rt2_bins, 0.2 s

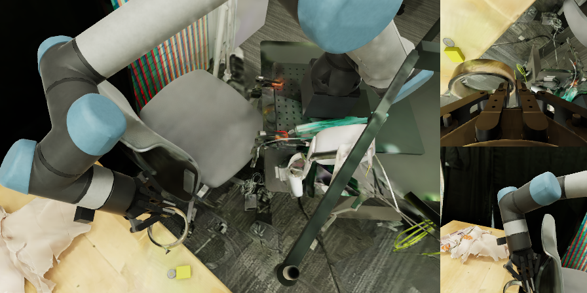R 444 473 82, -62 -3 -78, 9 -100 -3, 8. Camera 320 628 689, 3 -46 -89, -100 -7 1

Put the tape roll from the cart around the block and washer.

0 120 160 110 120 133 135 255
